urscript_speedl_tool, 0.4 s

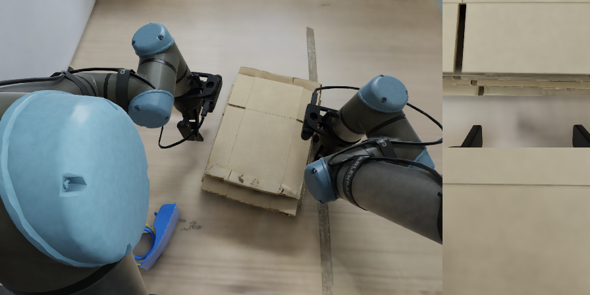R 230 793 357, -22 97 6, 26 0 97, 87. L -52 762 433, 29 95 -8, -26 0 -97, 88. Camera 796, -1 90 43, 100 1 0

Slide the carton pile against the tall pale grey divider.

speedl(in_tool([0.022, 0.002, 0.005, 0.02, -0.05, -0.02]), a=5) # right
rq_move(0) # right
speedl(in_tool([-0.026, 0.003, -0.042, 0.00, 0.05, -0.01]), a=5) # left
rq_move(0) # left
